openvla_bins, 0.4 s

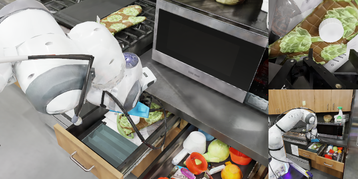R 6 72 1114, 8 47 88, -97 -17 18, 69. Camera 746, 2 -75 -66

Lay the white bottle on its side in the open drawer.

122 87 99 183 118 111 238
